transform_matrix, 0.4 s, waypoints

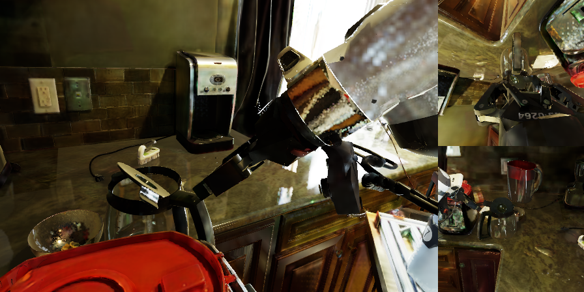R 456 274 202, 69 -8 -72, 11 99 -1, 64. Camera 338 596 391, 30 -88 -36, -94 -35 6
matrix: -0.719 0.108 0.686 0.456 0.074 0.994 -0.079 0.274 -0.691 -0.006 -0.723 0.202; gripper: 0.064

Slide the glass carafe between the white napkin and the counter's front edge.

matrix: -0.719 0.105 0.687 0.450 0.071 0.994 -0.078 0.268 -0.691 -0.007 -0.723 0.212; gripper: 0.063
